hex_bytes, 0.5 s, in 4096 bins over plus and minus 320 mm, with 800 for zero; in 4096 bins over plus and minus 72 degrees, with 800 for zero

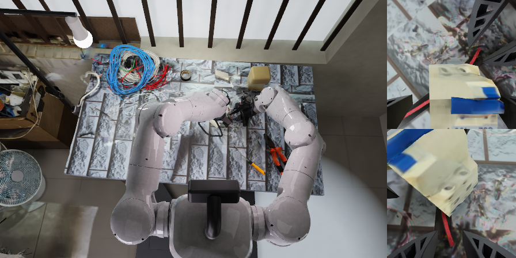R 197 1275 518, -61 79 0, 0 0 100, 24. L 125 1233 501, 17 97 19, 74 0 -67, 89. Camera 1292, 0 94 34, 100 0 0

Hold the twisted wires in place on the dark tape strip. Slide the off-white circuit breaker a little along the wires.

8007FE81B800800800B828017FF81D80080080000A
